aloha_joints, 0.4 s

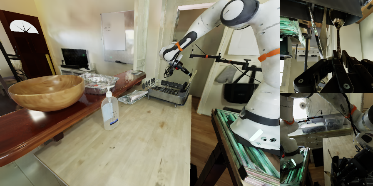R joints -33 31 0 -96 -35 80 146, 322 -394 240, -84 -12 -54, 15 -99 -2, 14. Camera 395 611 464, 34 -84 -43, -92 -40 4
[-0.568, 0.534, 0.004, -1.682, -0.612, 1.403, 2.555, 0.17]

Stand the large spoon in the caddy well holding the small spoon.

[-0.569, 0.567, -0.002, -1.699, -0.620, 1.457, 2.593, 0.00]
